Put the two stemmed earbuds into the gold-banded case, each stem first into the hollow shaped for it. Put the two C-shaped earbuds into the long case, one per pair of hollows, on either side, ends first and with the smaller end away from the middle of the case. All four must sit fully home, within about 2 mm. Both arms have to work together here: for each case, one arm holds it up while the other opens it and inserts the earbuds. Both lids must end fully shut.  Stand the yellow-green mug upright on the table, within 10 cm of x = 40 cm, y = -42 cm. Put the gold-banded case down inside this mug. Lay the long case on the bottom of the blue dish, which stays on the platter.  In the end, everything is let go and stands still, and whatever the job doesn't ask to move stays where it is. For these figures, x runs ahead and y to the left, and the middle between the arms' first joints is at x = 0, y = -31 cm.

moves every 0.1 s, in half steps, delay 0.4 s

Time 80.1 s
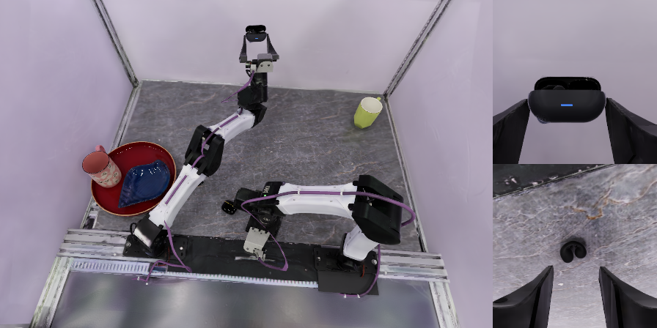C560 R518723326499600500406499534042 L509641452495425566600499506068

R496498499
R494498499
R494498499
R494498499
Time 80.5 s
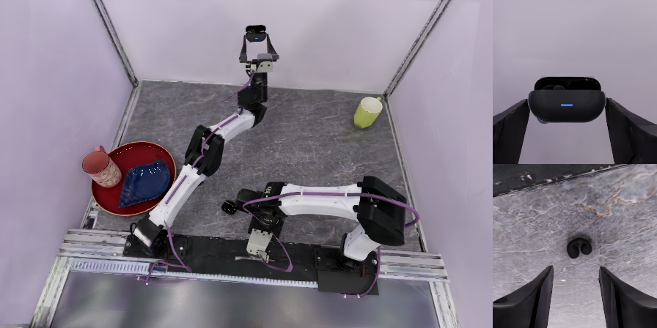C560 R519722325500600500405500531042 L509641452495425566600499506068

R494498499
R494498501
R494498501
R496500501
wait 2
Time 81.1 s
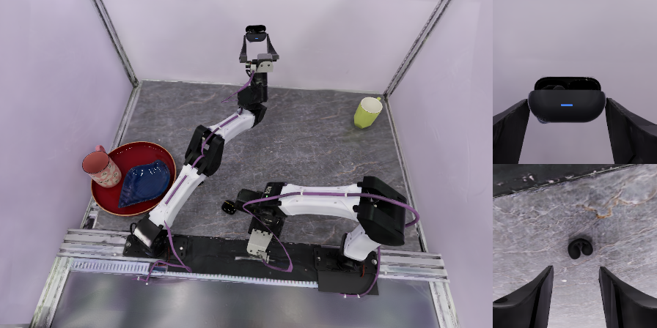C560 R519722324500600500405500531042 L509641452495425566600499506068

hold
R496516501502498500500
R494528501
R494534499502496500500
R498542498
R505546497499496494500
R508544498499498494500
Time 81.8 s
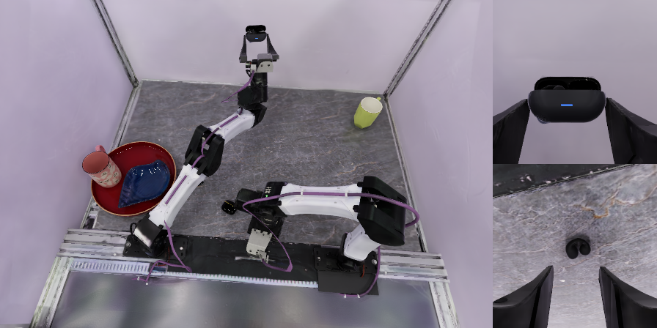C560 R519721324499600500405500531042 L509641452495425566600499506068

R508538498499498494500
R510536498
R512538497
R514536497499498494500
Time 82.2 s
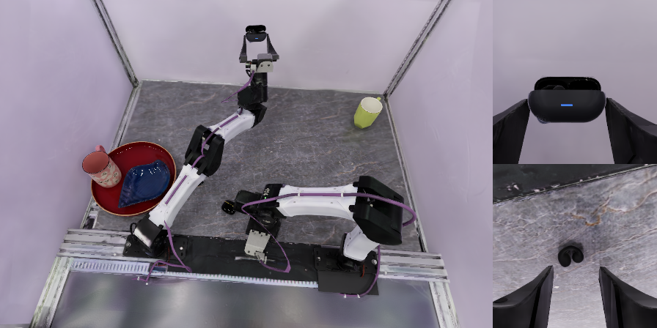C560 R517724324497600500405498530042 L509641452495425566600499506068

R514534497499498494500
R512532497499498494500
R512528497499498494500
R514528497499498494500
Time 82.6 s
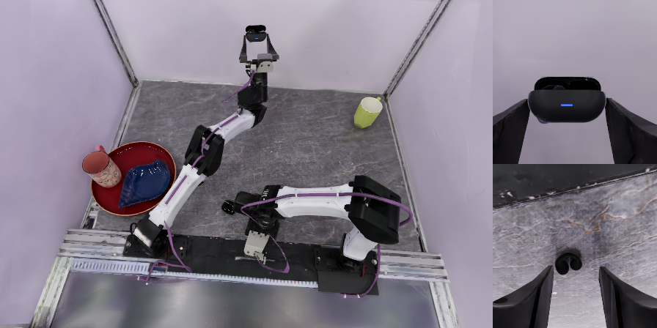C560 R516726325497600500405497530042 L509641452495425566600499506068

R514526497499498494500
R516524497499498494500
R514522497499498494500
R516522497498498492500
